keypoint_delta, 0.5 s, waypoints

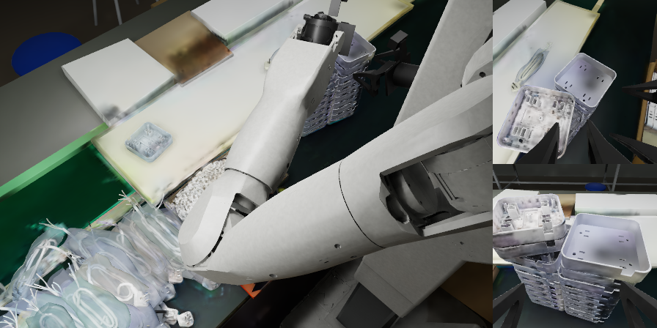R 313 740 828, -66 35 66, 71 0 71, 89. L 206 635 815, 33 59 74, 93 -5 -37, 25. Camera 980, 0 82 58, 100 0 0

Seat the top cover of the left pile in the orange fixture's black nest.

R498499499 L508529546502547441500543459
